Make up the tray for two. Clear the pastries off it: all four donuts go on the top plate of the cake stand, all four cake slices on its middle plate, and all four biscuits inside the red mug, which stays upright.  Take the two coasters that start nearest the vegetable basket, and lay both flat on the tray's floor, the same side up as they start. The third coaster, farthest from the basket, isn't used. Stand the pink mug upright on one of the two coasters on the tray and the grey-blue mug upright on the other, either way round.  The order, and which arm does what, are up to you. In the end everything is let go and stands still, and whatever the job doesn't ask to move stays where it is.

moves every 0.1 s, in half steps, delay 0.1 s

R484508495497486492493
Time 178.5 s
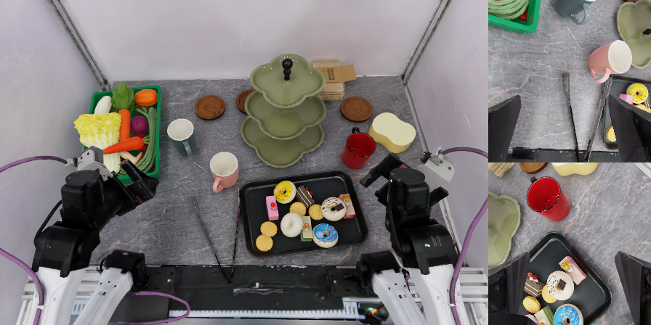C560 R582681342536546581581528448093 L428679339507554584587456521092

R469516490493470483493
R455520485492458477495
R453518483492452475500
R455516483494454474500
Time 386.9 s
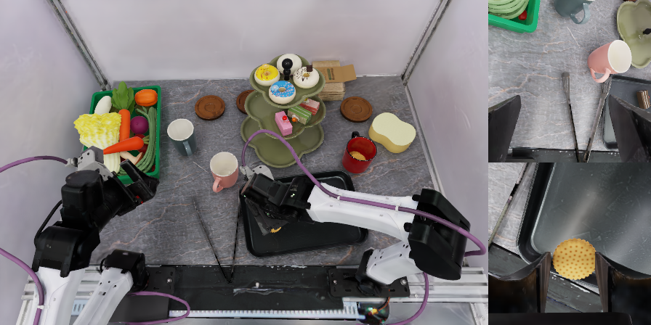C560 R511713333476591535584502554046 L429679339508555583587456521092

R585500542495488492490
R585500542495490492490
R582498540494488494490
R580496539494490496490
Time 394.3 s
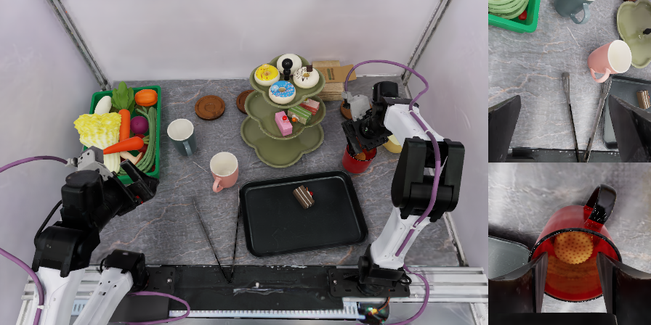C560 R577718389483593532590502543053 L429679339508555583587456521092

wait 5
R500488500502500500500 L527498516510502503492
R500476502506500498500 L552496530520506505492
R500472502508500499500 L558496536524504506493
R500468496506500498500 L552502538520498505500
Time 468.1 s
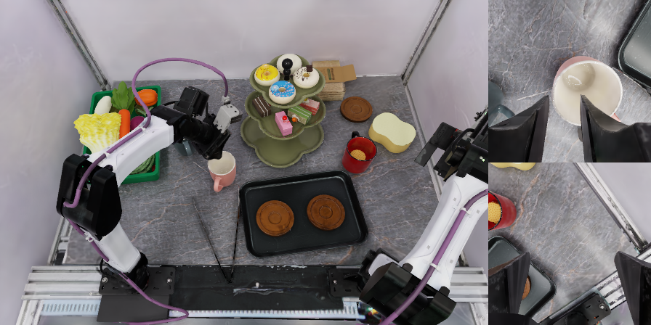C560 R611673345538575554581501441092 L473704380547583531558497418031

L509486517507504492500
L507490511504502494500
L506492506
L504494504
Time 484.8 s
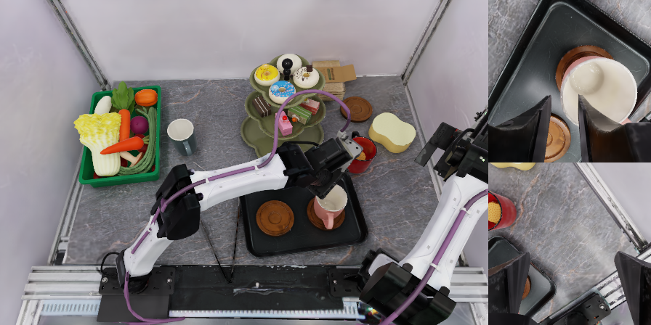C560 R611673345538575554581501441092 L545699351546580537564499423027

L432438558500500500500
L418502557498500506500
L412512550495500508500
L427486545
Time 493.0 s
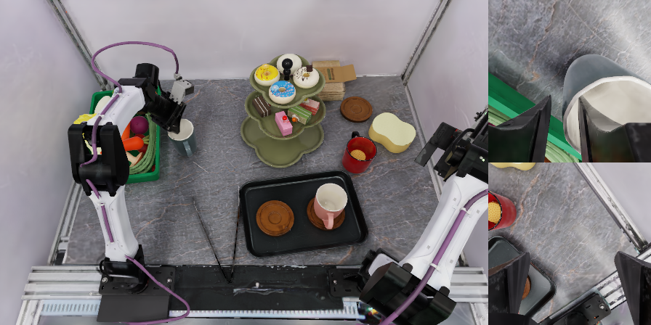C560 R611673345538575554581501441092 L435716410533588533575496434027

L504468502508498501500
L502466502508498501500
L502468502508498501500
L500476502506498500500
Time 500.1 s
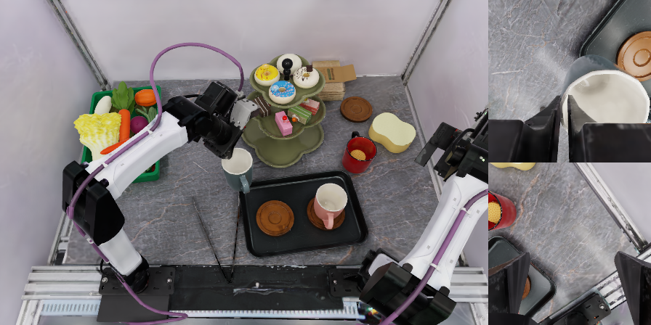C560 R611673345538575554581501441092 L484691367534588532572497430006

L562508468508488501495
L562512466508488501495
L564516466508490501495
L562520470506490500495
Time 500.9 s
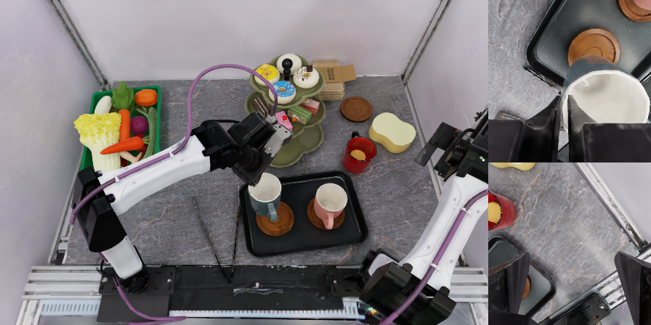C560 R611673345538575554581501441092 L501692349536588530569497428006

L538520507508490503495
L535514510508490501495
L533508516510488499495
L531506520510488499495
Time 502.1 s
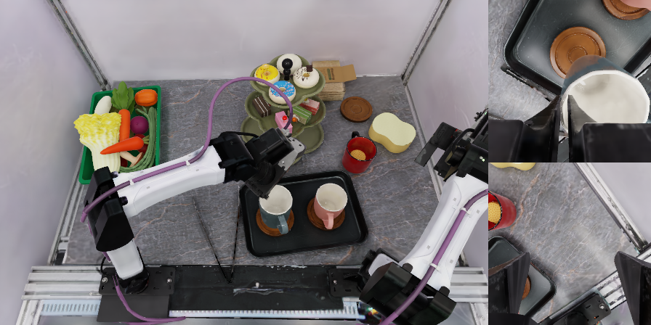C560 R611673345538575554581501441092 L508695343535589529568497427006

L518502531510490499495
L516502527508490499495
L511502519506492498495
L503498510504496498495
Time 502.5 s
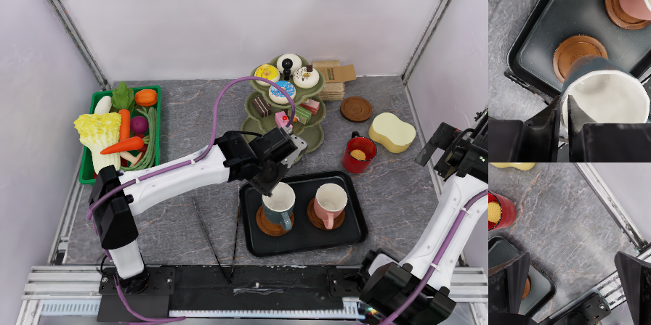C560 R611673345538575554581501441092 L510696346533588533571500429006

L500496506
L500496502
hold
hold
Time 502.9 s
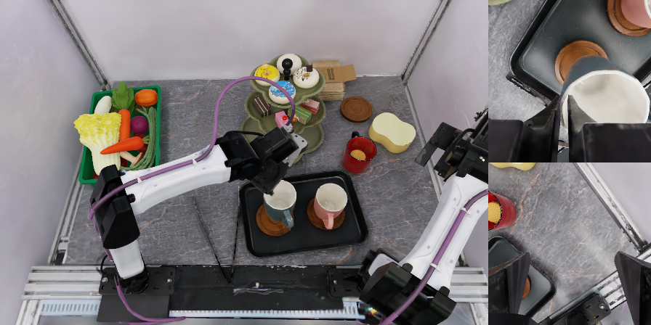C560 R611673345538575554581501441092 L510696347534588535571500430006

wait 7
L496516500
L494532502
L494532502
L488542499
L484540501
L484540501
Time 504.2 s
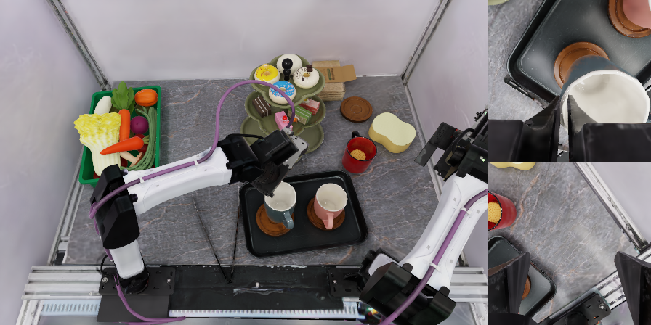C560 R611673345538575554581501441092 L510699347534588535571500430006

L482534503
L486522503
L490516503
L490516503
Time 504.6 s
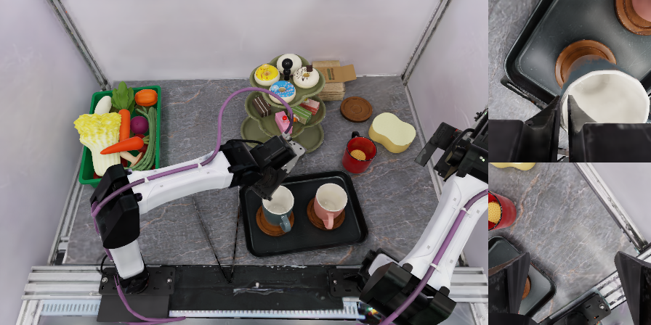C560 R611673345538575554581501441092 L509704347533588534571501430006

L488516501
L486520499
L486520499
L488514499
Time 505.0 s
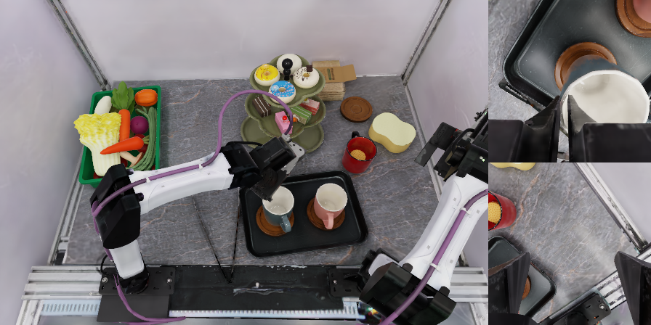C560 R611673345538575554581501441092 L509706347533588535571501430006

L488512499
L488508499
L488508499
L486508499
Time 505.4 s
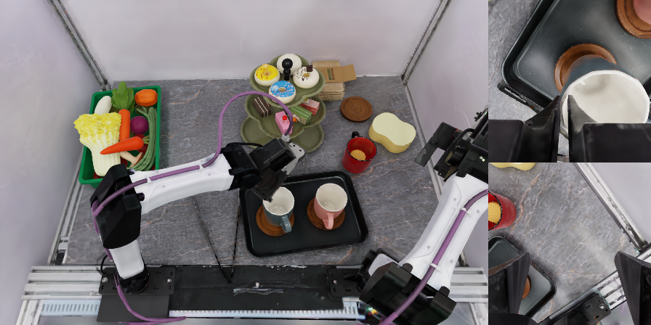C560 R611673345538575554581501441092 L510706347534587535571501430006

L484508499
L486506497
L492500497498500500523
L500496498500500498523
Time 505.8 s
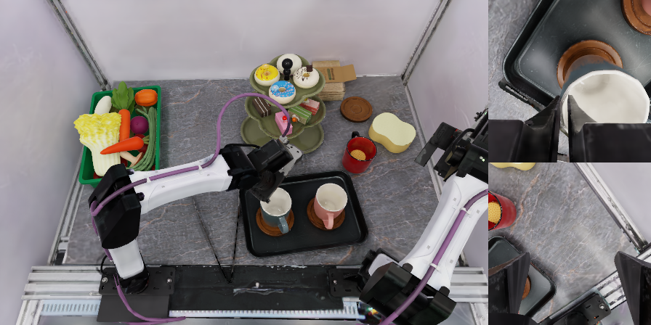C560 R611673345538575554581501441092 L508707347533588534571501430007

L500496498500500498520
L494508498
L490520495495500508500
L490524495495500510500
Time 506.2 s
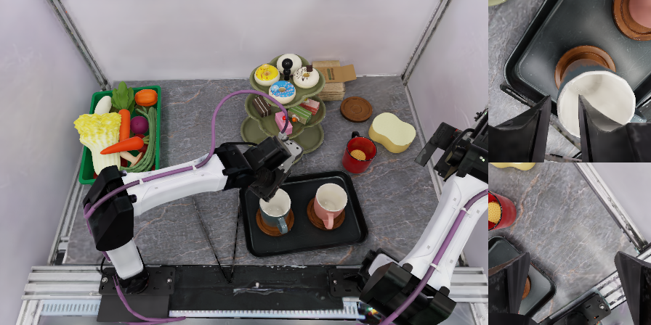C560 R611673345538575554581501441092 L509704348537585536571499429027

L490524495495500510500
L490522495495500510500
L490522497495500508500
L492518497497500508500
L494510498
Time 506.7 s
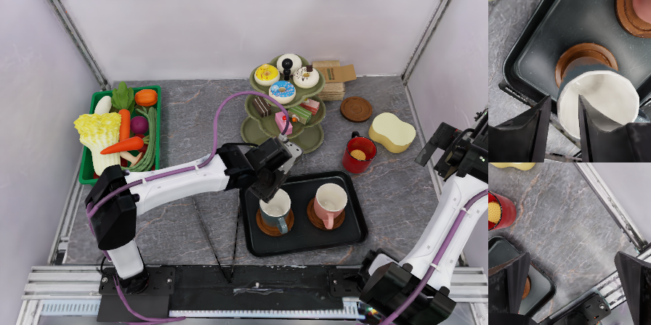C560 R611673345538575554581501441092 L508706347535587535571500430027

L496504498
hold
hold
hold
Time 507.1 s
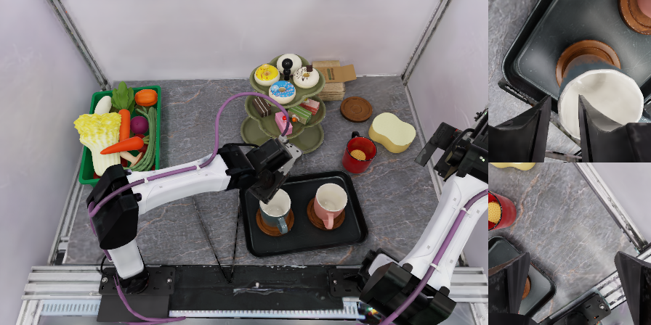C560 R611673345538575554581501441092 L508707347534588534571500430027

hold
L500478500502500494500
L500454500507500488500
L486440493507500488500
L473428484505500490500
L469406486500502502500
L470394492493504514500
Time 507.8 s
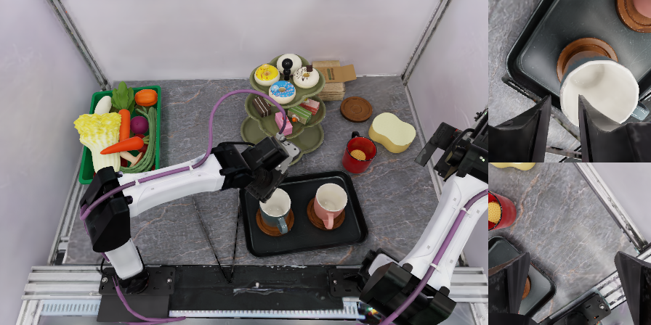C560 R611673345538575554581501441092 L505701346536587535571499429027

L458396503502504502500
L437410512513504487500
L400452501513502487500
L396454495513502485500
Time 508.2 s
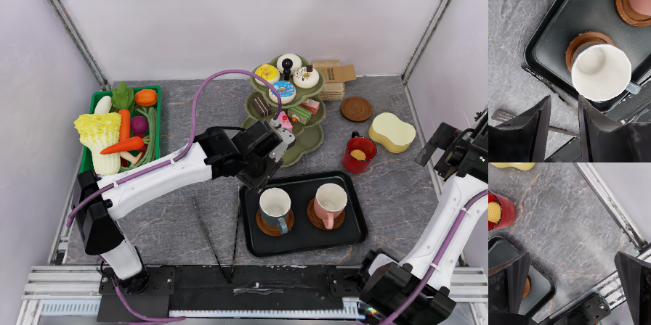C560 R611673345538575554581501441092 L497690347534587536571502429027

L424448499515502481500
L456460501511504485500
L468472504509504487540
L474478504509502489540
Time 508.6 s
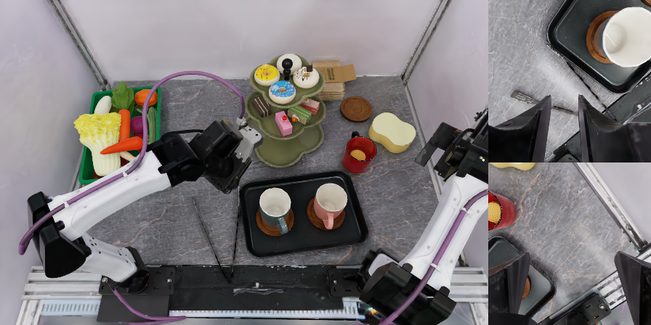C560 R611673345538575554581501441092 L485684346539583540571501430038

L470480504509502489540
L474472504509502487527
L482468505509502485522
L488472505509502487511
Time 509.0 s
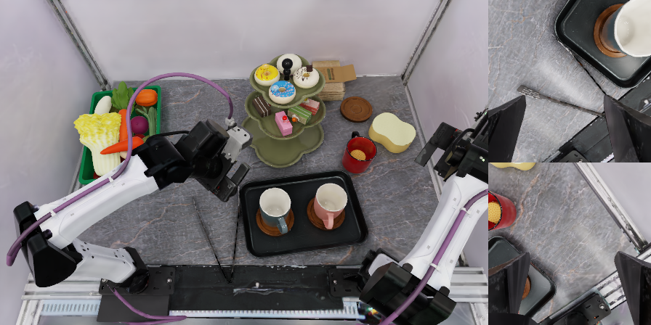C560 R611673345538575554581501441092 L479683346540582542572501430091

L490478503509502489500
L492480503507502490500
L490480505507502488500
L492478505507502488500
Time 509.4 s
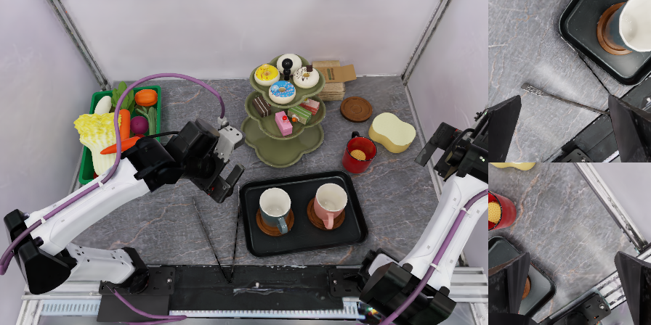C560 R611673345538575554581501441092 L477683346541581543572501430091

L496482504507502490500
L504480504507502490500
L506484502507502492500
L508484503507502492500
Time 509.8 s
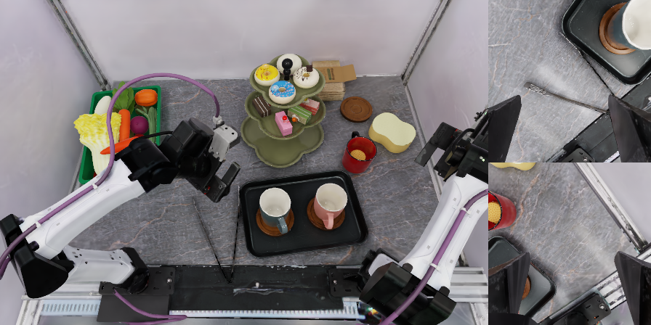C560 R611673345538575554581501441092 L475682346541580543572501430091

L508486505507502492500
L508484505507502492500
L508486505505502492500
L508486503505502492500
L506492502
L502496502
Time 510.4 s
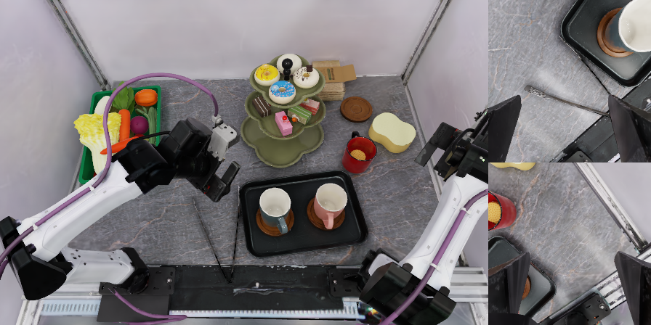C560 R611673345538575554581501441092 L476680346544578545571500429091

hold
hold
hold
hold
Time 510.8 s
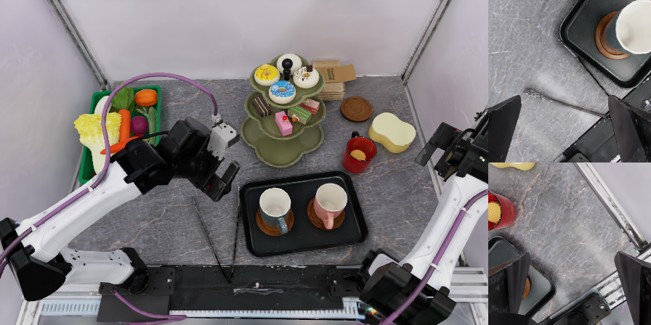C560 R611673345538575554581501441092 L476680346545577545571500429091

hold
hold
hold
hold
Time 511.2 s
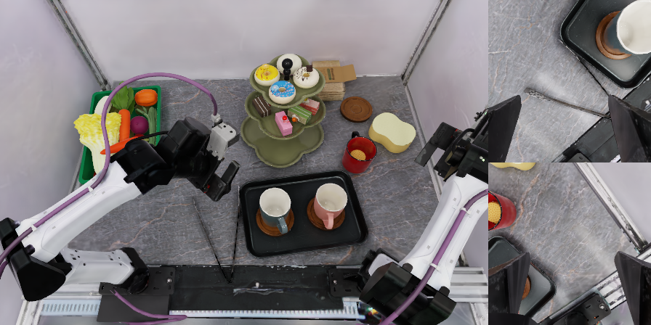C560 R611673345538575554581501441092 L476680346545577545571500429091

hold
hold
hold
hold
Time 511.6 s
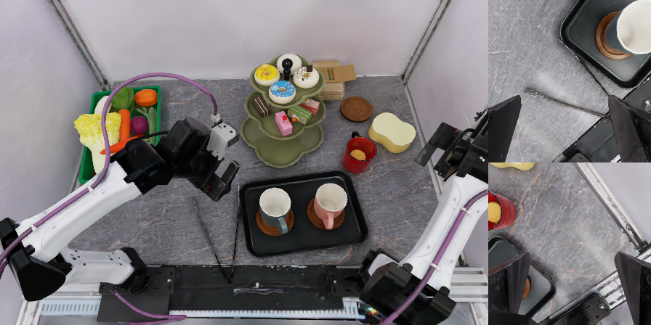C560 R611673345538575554581501441092 L476680346545577545571500429091

hold
hold
hold
hold
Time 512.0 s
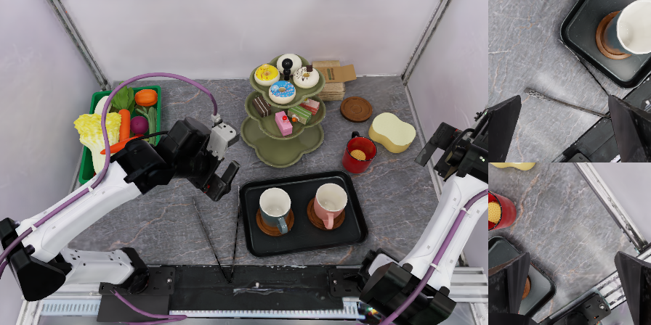C560 R611673345538575554581501441092 L476680346545577545571500429091

done
